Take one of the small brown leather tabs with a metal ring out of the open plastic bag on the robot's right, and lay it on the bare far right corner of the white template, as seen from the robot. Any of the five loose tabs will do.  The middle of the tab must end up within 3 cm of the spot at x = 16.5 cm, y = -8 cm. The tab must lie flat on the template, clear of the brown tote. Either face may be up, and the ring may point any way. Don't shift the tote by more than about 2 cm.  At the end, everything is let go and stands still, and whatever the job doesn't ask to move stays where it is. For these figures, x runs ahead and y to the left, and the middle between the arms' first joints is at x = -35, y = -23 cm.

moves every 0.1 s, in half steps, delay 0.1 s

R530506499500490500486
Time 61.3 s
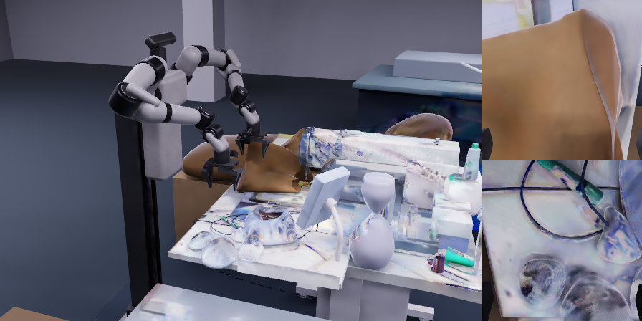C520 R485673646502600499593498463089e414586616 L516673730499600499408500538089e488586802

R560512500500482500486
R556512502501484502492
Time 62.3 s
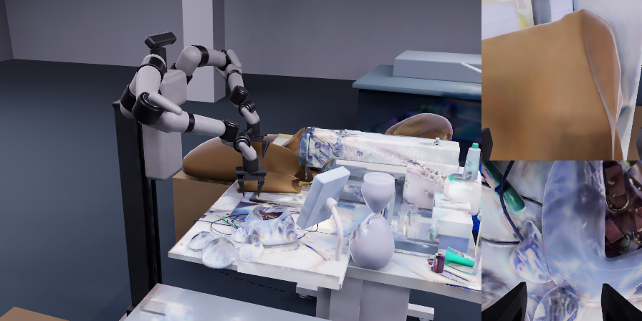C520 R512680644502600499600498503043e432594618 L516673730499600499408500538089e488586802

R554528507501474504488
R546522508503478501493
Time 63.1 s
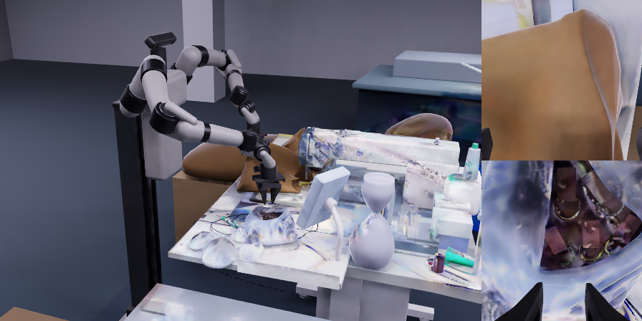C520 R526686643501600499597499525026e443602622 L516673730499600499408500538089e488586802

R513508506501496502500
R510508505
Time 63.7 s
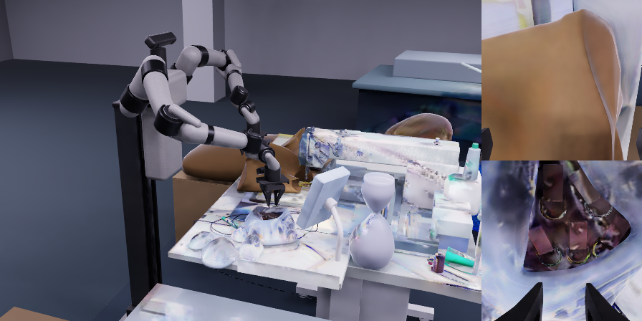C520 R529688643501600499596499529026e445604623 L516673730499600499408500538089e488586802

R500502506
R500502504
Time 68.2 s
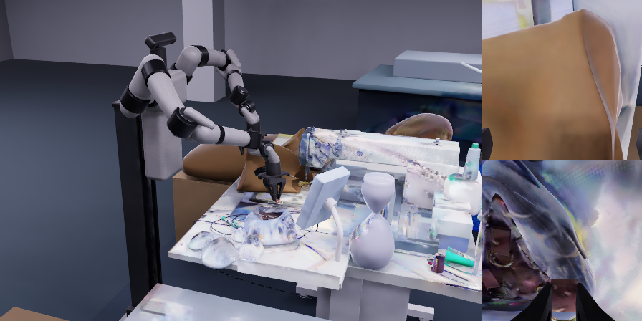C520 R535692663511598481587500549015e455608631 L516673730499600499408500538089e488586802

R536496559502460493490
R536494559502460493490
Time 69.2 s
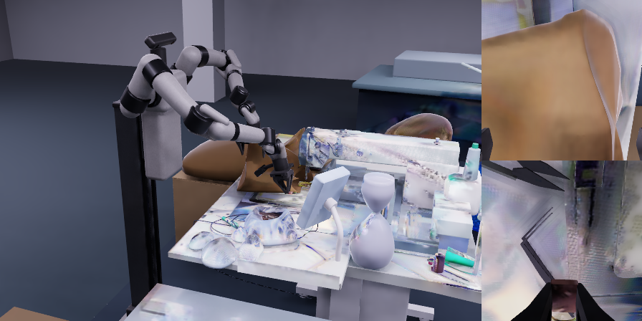C520 R548694686525597493539497592015e467609645 L516673730499600499408500538089e488586802

R536506570504460494490
R529522568503466497490
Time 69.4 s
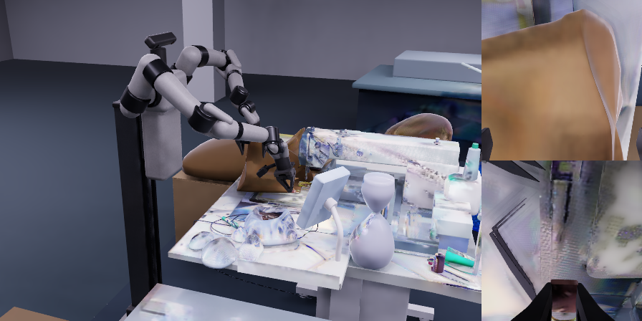C520 R552695690528596496527496596015e471609650 L516673730499600499408500538089e488586802

R523532564503474497490
R514536559504480499490
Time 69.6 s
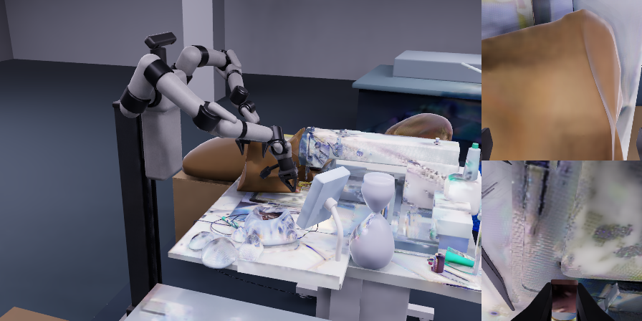C520 R555697695530595498517497599015e474610656 L516673730499600499408500538089e488586802

R509522544504486500490
R506518532504492500490
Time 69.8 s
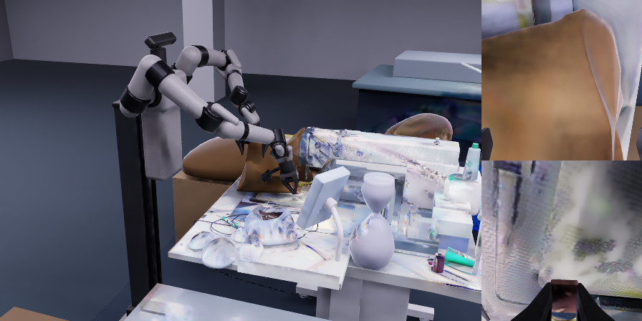C520 R556701699530595500511497599015e476612661 L516673730499600499408500538089e488586802

R505520524
R501524519
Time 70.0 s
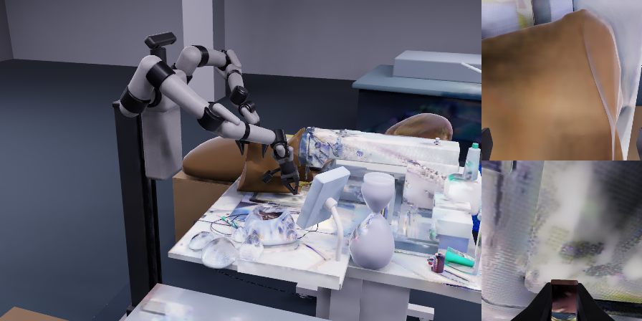C520 R557703700530595501509496599015e476613665 L516673730499600499408500538089e488586802

R499518520
R500512522
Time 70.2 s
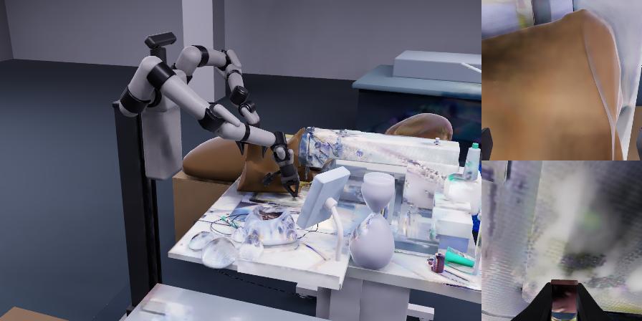C520 R557705701530595501509496599015e477614667 L516673730499600499408500538089e488586802

R501510519
R500510515
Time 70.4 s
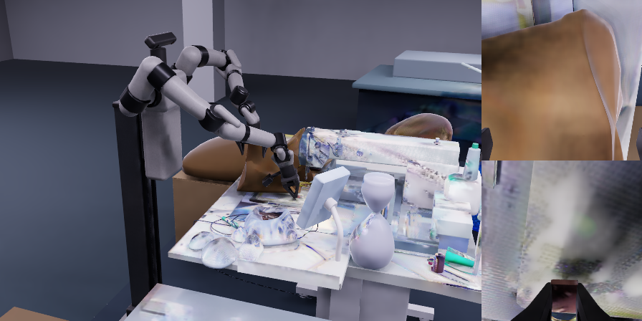C520 R558706702530595501509496599015e477614668 L516673730499600499408500538089e488586802

R500510515
R500510515
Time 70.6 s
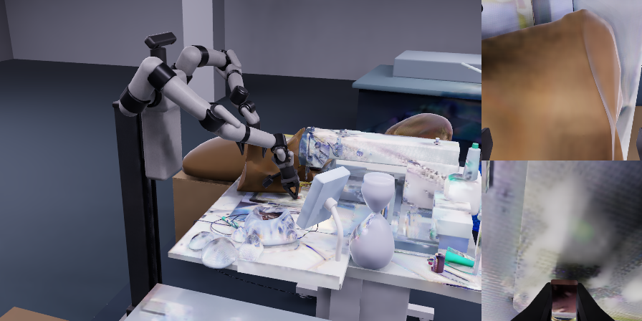C520 R558708702530595501509496599015e478614670 L516673730499600499408500538089e488586802

R498508516
R498502516
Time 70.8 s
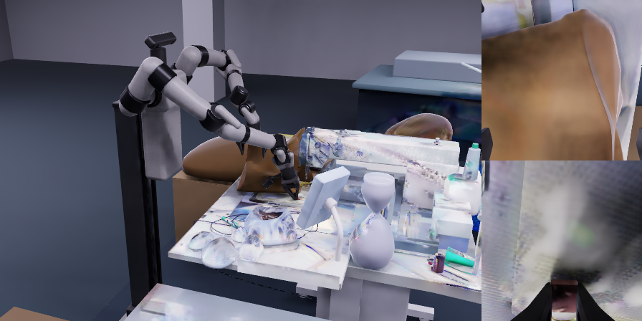C520 R558709702530595501509496599015e478615671 L516673730499600499408500538089e488586802

R498498511
R498498511
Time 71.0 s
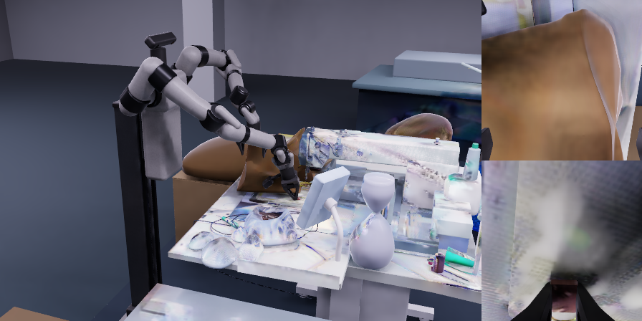C520 R558709703530595501509496600015e478615671 L516673730499600499408500538089e488586802

R499500509
R499498509
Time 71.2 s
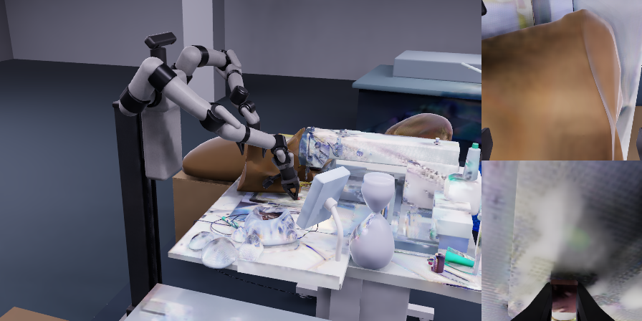C520 R558709703530595501509496600015e478615672 L516673730499600499408500538089e488586802

R499498509
R500500504
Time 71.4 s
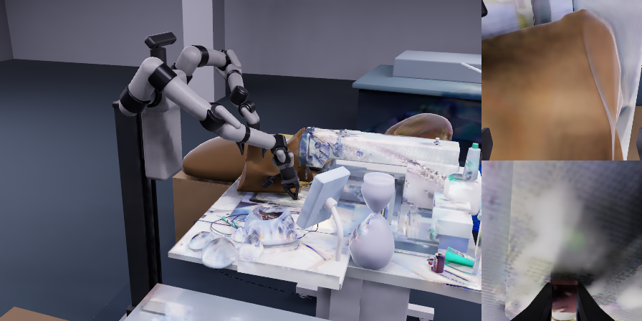C520 R558709703530595502509496600015e478615672 L516673730499600499408500538089e488586802

hold
R500500504
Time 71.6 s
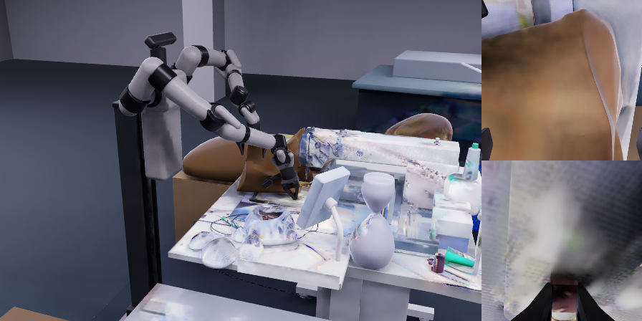C520 R558709704530595502508495600015e478615672 L516673730499600499408500538089e488586802

hold
hold
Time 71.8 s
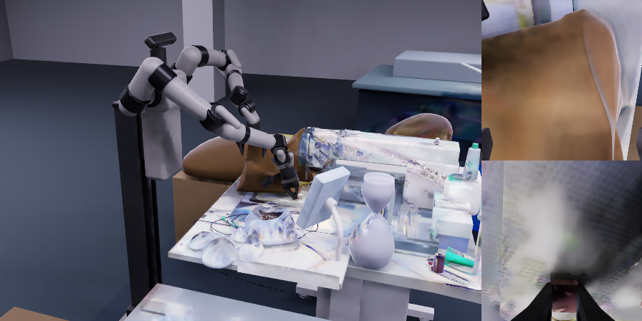C520 R558709704530595503508495600015e478615672 L516673730499600499408500538089e488586802

hold
R499500498500500500514
R499500498500500500514
R502500499500500500512
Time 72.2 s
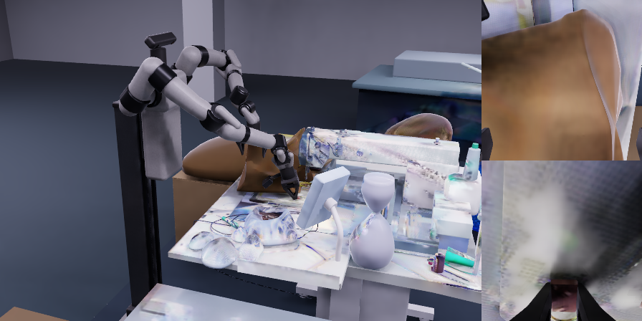C520 R558709704530595503508495600020e478615672 L516673730499600499408500538089e488586802

hold
hold
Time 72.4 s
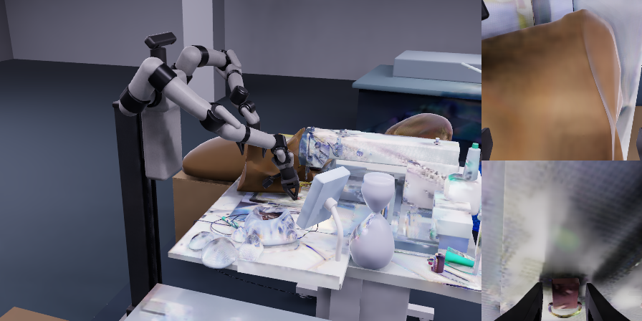C520 R558709704530595502508495600026e478615672 L516673730499600499408500538089e488586802

hold
hold
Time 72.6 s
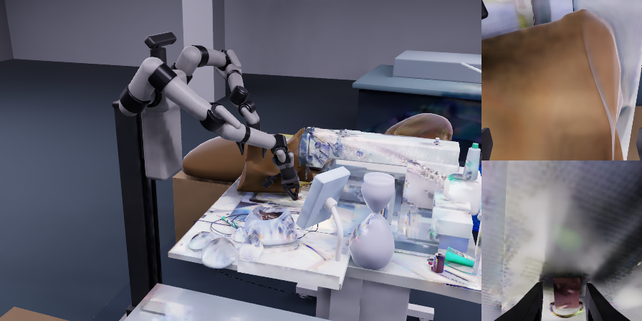C520 R558709704530595502508495600026e478615672 L516673730499600499408500538089e488586802

R493482498
R490464495
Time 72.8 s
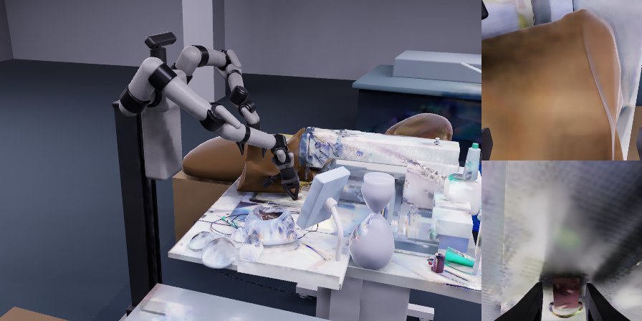C520 R557708705529596504508494599026e478615671 L516673730499600499408500538089e488586802

R487442477
R486434458494504496500
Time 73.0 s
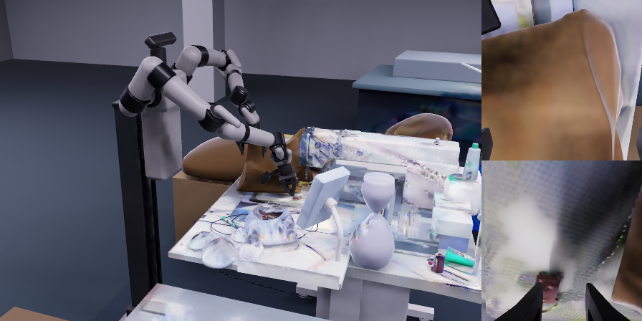C520 R555704707528596506507491599026e477614666 L516673730499600499408500538089e488586802

R478436455495504498508
R476442456495504498508
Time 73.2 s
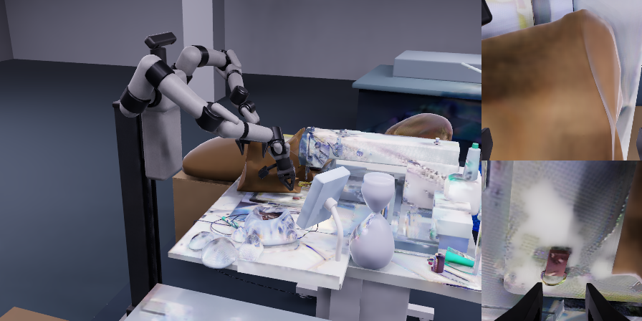C520 R553697705529595506507492599028e475611659 L516673730499600499408500538089e488586802

R489466466495504498505
R499488477
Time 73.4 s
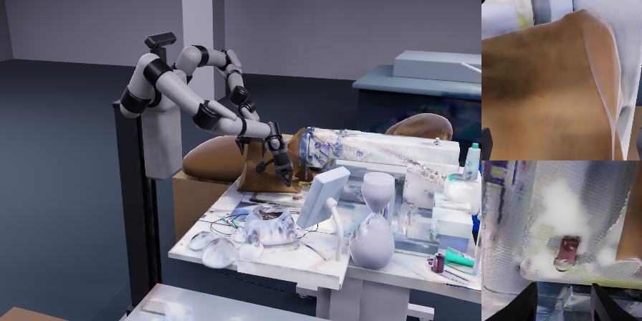C520 R550692702530595505507492599033e473608654 L516673730499600499408500538089e488586802

R503500486
R503500492
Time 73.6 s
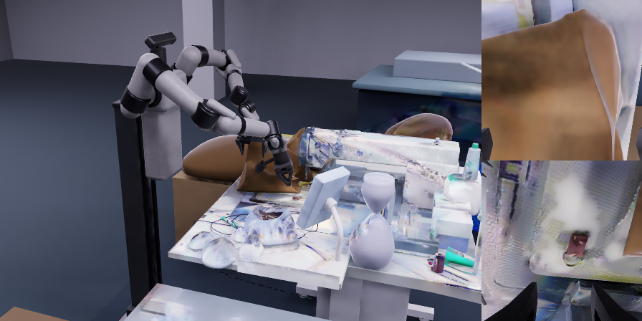C520 R550691701530595505508493599033e472607652 L516673730499600499408500538089e488586802

R503500492
R502500493
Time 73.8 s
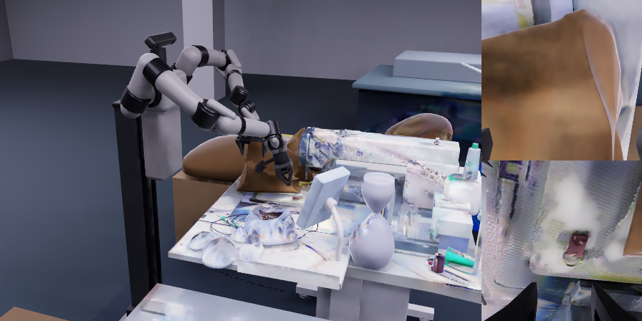C520 R550691701530595505508493599033e472607652 L516673730499600499408500538089e488586802

R502500493
hold
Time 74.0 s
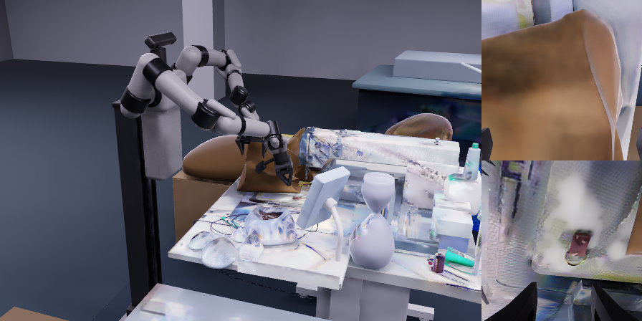C520 R550692700530595504508493599033e472607652 L516673730499600499408500538089e488586802

hold
hold
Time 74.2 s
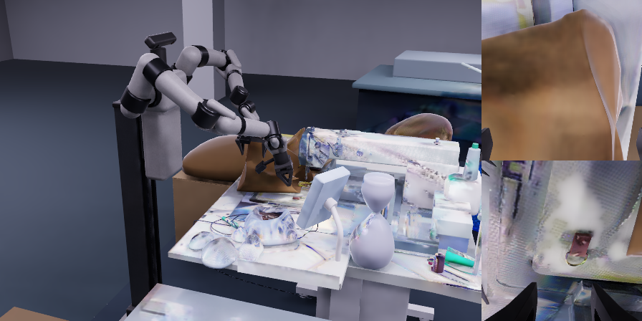C520 R550692700530595504508494599033e472607652 L516673730499600499408500538089e488586802

hold
hold
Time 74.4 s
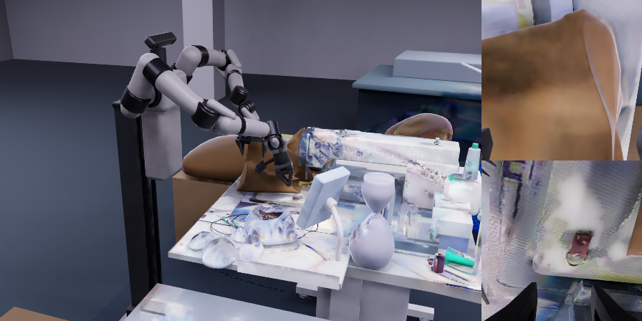C520 R550692700530595504508494599033e472607652 L516673730499600499408500538089e488586802

hold
hold
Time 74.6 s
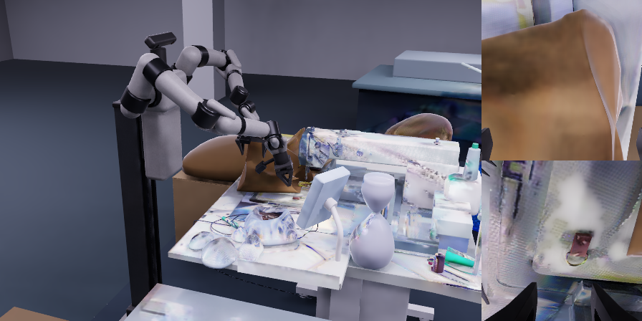C520 R550692700530595504509494599033e472607652 L516673730499600499408500538089e488586802

hold
hold
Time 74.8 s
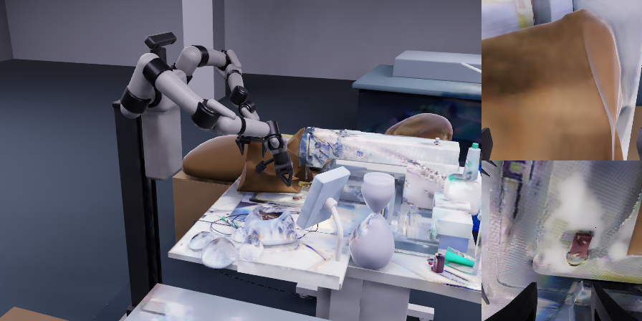C520 R550692700530595504509494599033e472607652 L516673730499600499408500538089e488586802

hold
hold
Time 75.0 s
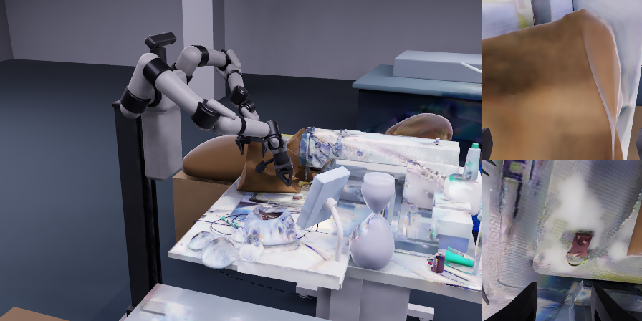C520 R550692700530595503509494599033e472607652 L516673730499600499408500538089e488586802

hold
hold
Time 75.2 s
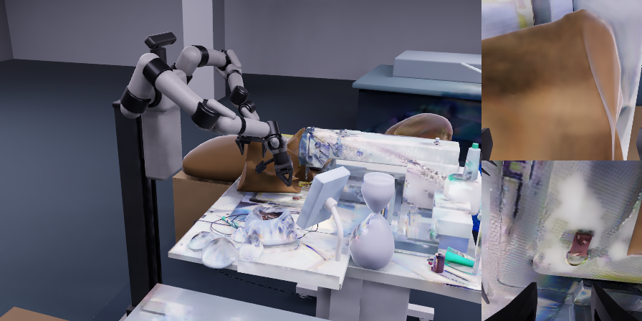C520 R550692700530595503509494599033e472607652 L516673730499600499408500538089e488586802

done
